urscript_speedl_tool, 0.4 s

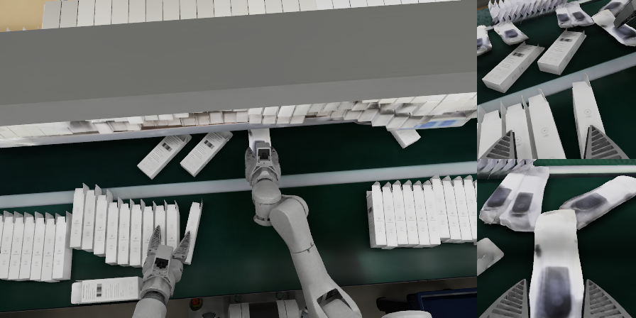R 50 1268 496, -1 71 71, 100 0 3, 60. L -211 1230 225, 5 63 78, 98 14 -17, 79. Camera 1313, -1 94 35, 100 2 0

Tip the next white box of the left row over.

speedl(in_tool([0.000, 0.000, 0.000, 0.00, 0.00, 0.00]), a=5) # right
rq_move(123) # right
speedl(in_tool([0.006, 0.099, -0.005, 0.00, 0.00, 0.00]), a=5) # left
rq_move(84) # left
